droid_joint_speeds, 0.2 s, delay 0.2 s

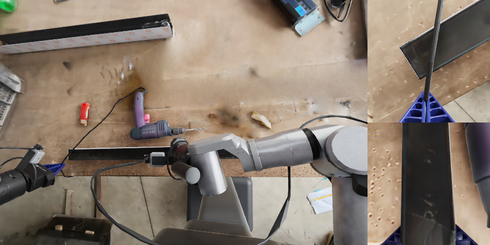R joints -86 -25 81 -110 -65 52 -74, 231 171 39, -2 57 -82, 100 5 0, 46. L joints 44 72 48 -88 96 80 144, 175 605 88, 23 -10 -97, -43 -90 0, 4. Camera 305 4 703, 6 18 -98, 1 -98 -18

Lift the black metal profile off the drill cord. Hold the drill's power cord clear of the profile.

[0.13, -0.39, 0.06, -0.49, 0.16, 0.01, 0.11, 0.99, 0.00, 0.00, 0.00, 0.00, 0.00, 0.00, 0.00, 1.00]
